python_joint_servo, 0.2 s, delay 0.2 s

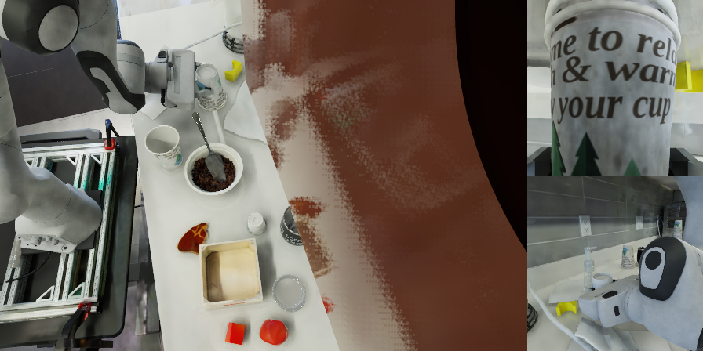R joints 23 25 35 -144 -124 96 24, 386 351 90, 99 1 -16, -1 100 -1, 68. Camera 494 -353 844, 4 45 -89, 100 -8 0
arm.servo_j([0.398, 0.438, 0.618, -2.506, -2.164, 1.674, 0.412])
arm.gripper.move(0.068)

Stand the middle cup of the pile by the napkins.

arm.servo_j([0.351, 0.212, 0.668, -2.555, -2.059, 1.847, 0.347])
